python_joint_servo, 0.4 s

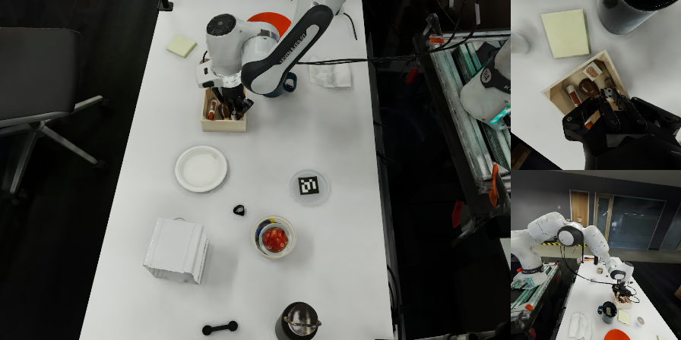R joints -16 63 9 -81 -13 141 -53, 679 -103 40, -4 0 -100, -79 61 4, 24. Camera 659 591 1012, -3 -45 -89, -100 6 0
arm.servo_j([-0.275, 1.107, 0.150, -1.406, -0.228, 2.464, -0.933])
arm.gripper.move(0.024)

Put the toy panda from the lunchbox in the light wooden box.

arm.servo_j([-0.279, 1.111, 0.156, -1.399, -0.231, 2.497, -0.960])
arm.gripper.move(0.000)
